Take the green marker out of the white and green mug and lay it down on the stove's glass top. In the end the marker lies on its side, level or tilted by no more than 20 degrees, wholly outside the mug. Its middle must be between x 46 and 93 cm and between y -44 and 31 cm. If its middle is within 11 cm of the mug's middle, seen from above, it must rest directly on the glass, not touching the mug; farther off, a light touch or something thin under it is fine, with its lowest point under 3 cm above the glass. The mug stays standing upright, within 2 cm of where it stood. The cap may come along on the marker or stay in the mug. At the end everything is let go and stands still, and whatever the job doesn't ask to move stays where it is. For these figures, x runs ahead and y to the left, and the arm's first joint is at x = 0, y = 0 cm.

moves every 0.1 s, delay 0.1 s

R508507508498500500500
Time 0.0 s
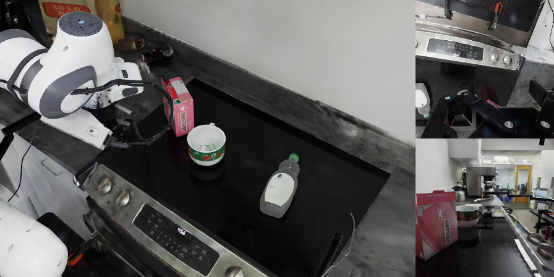C546 R441689431493598518411485543088e376624322

R515514517496499501500
R523521526494499501500
R529525533492498501500
R533525537491497501500
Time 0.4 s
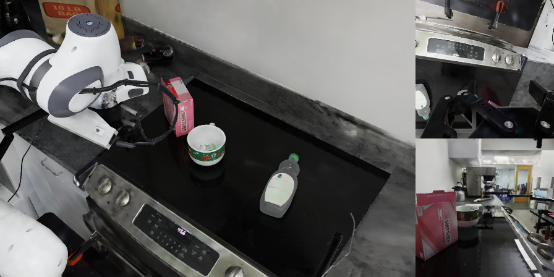C546 R443693434492598516411486544088e379620326

R535524539490497501500
R537524539490497501500
R537523539490497501500
R538523539490496500500
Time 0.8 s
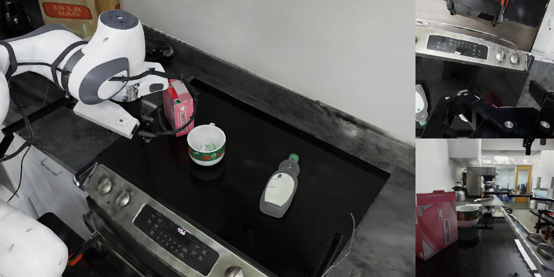C546 R451701444489599508411487544088e390610342

R537523540490496500500
R537523540490496500500
R537524540490496500493
R538524540491496500493
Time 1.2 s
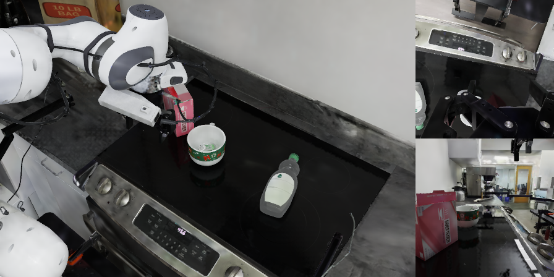C546 R459708453488599499410489543088e401605360

R538524540491497500494
R537524539491497500492
R537524539491497500492
R536524538490497500494
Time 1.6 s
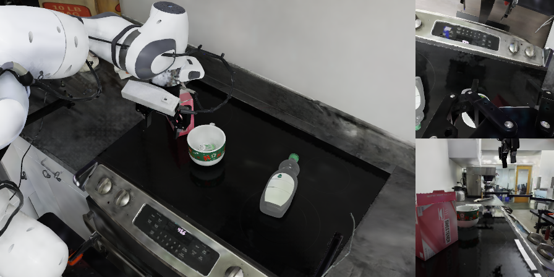C546 R467716464487599492410492542076e412606378

R535524537489497501491
R534524536489497501491
R534524536489497501491
R534525536490497501489
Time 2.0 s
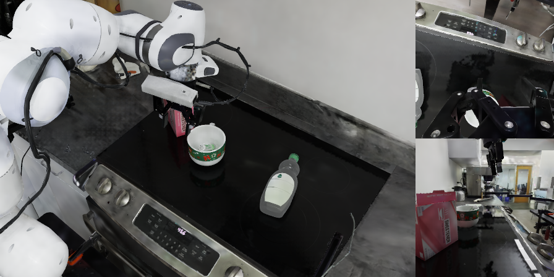C546 R477725475486597482409494541064e422612396

R534526536490497500492
R534527535490497500493
R533529534489498500500
R532530533489498501500
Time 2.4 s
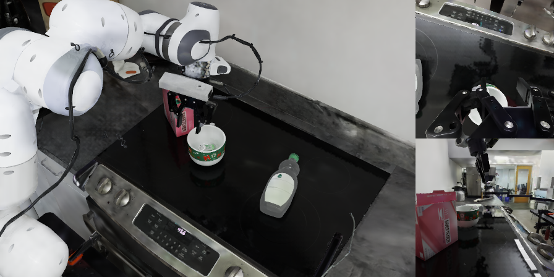C546 R484733484485595474408496539056e431623410

R531529531490498500500
R526523525492498500500
R521521518494499499500
R516518512495499499500
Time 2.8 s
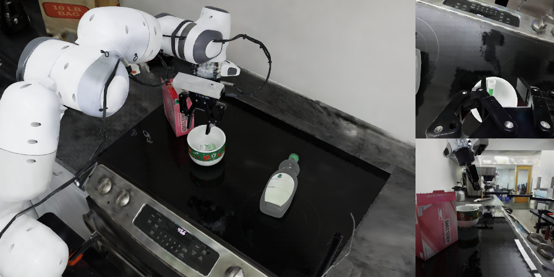C546 R489742490484593468408497538056e437633420

R514515508496499498500
R512512505497499498500
R511510504497499498500
R509508503497500499500
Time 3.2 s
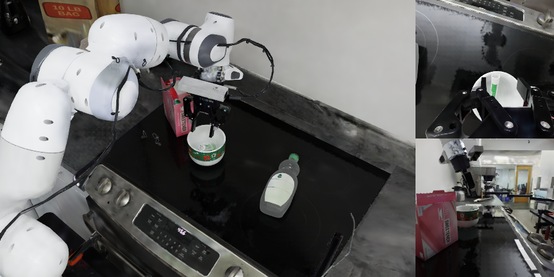C546 R492748493484593466407498538056e439640424

R509506502
R509506502
R509506501
R509505501
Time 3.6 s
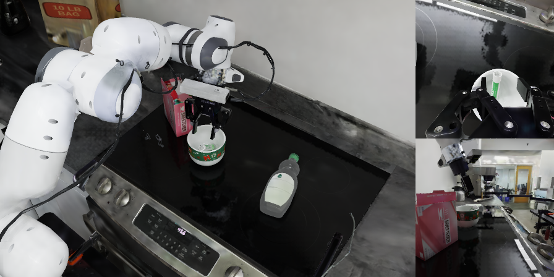C546 R492751494484592465407498538056e440642426

R508503500
R507500500
R507498500
R506497499
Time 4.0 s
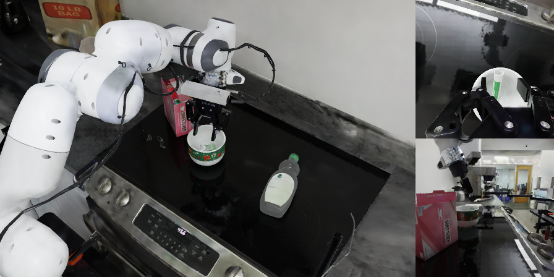C546 R493753494484592465407498538056e441644426

R506497499
R505497498
R504499499
R502500499
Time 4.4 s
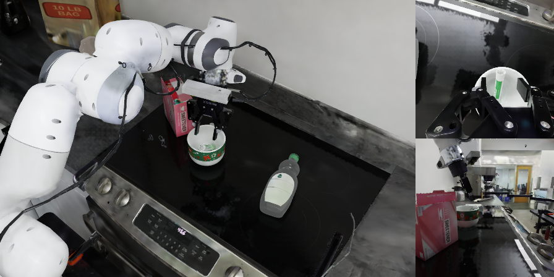C546 R494752494484592464407499538056e441645427

hold
hold
hold
hold
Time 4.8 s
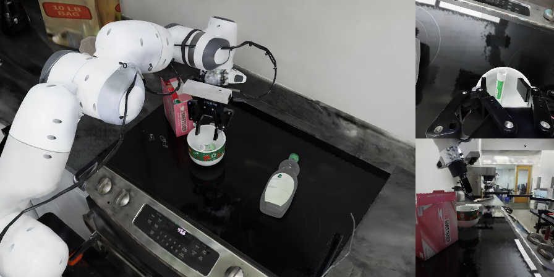C546 R495752494485592464407500538056e441645427

hold
R499506506502499499483
R499513511503499498483
R497525510505499497485
R496536508507499497500
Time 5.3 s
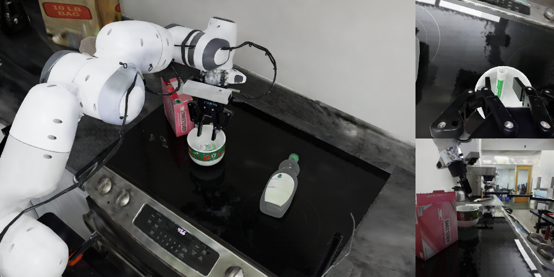C546 R495753495485592465407500538041e441645427

R494537501505500498500
R493533496504500499500
R493524495
R494516496
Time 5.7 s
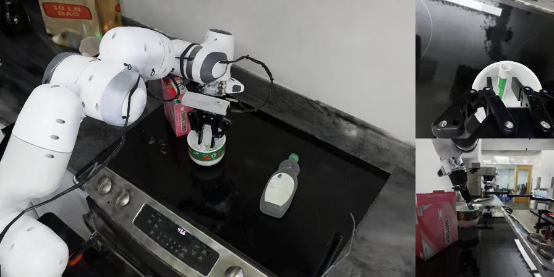C546 R494763495487594467407500537038e442647428

R494510497
R495507498
R496504500502500499461
R497502501502500499461
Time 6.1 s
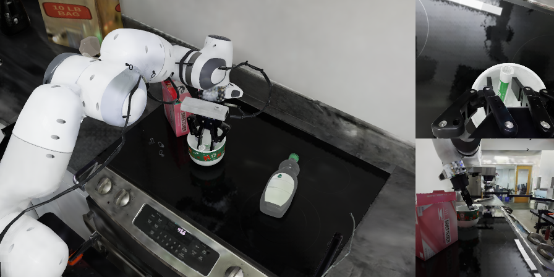C546 R494766494487594468407500537036e442648428

R497501501502500499464
R497501501502500499474
R497501501502500499482
R497501501502500499482
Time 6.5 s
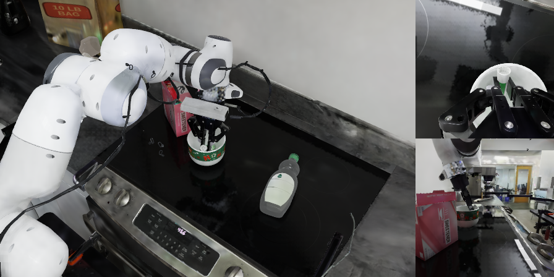C546 R494766494487594468407500537018e442648428

R496492500502500499482
R495483498
R494465495
R493447492
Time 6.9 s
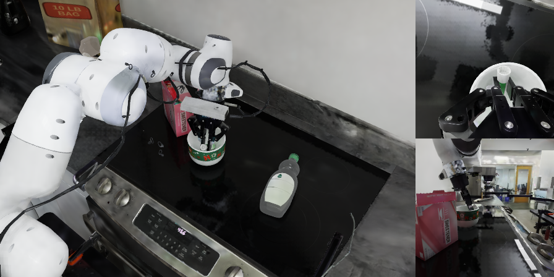C546 R494765495488594469407500537018e441646427

R496432493507500498490
R499424494513500495490
R498442491511500496490
R495464488507500498490
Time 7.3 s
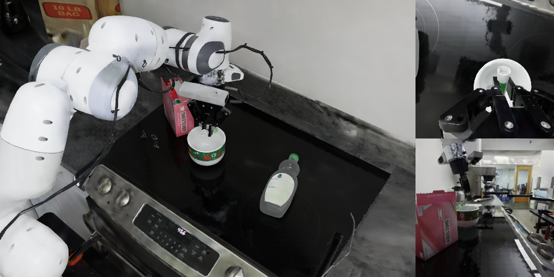C546 R495749497492597476407501538018e439638423

R493485487504499501490
R493499491
R495504493
R496502495
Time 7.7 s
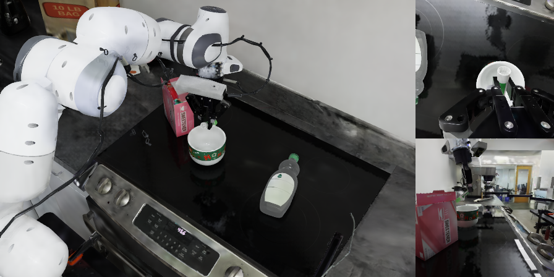C546 R495742495493598479408501538018e436631418

R497498497
R497495499
R498494500
R498496501
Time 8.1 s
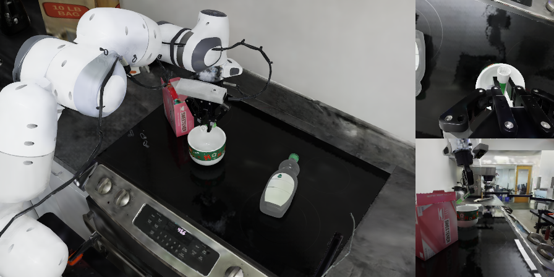C546 R494743494492598480407500537018e436630417

hold
hold
R500502500
R500502501
